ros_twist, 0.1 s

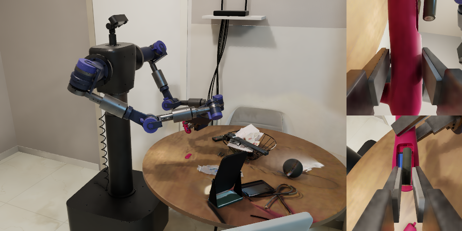R 419 57 157, -53 48 -70, 80 55 -23, 11. L 369 121 130, -51 -84 -16, 1 -19 98, 29. Camera 937 -1678 887, -32 88 -34, 94 34 0

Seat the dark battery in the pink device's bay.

right_twist: {linear: {x: -0.009, y: 0.016, z: -0.031}, angular: {x: 0.00, y: 0.00, z: 0.00}}
right_gripper: {position: 0.000}
left_twist: {linear: {x: -0.003, y: 0.001, z: -0.006}, angular: {x: 0.04, y: 0.01, z: 0.01}}
left_gripper: {position: 0.000}
